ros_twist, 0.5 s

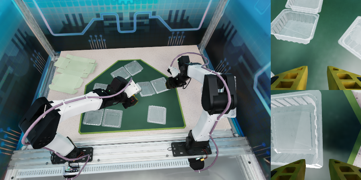R 373 -260 43, 22 25 -94, 29 -94 -19, 29. L 265 -22 105, 33 -61 -72, -88 -47 0, 25. Camera -136 -6 824, 53 -3 -85, -6 -100 0

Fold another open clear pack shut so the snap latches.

right_twist: {linear: {x: 0.022, y: 0.015, z: -0.045}, angular: {x: 0.01, y: -0.03, z: 0.01}}
right_gripper: {position: 0.030}
left_twist: {linear: {x: 0.000, y: 0.000, z: 0.000}, angular: {x: 0.00, y: 0.00, z: 0.00}}
left_gripper: {position: 0.025}
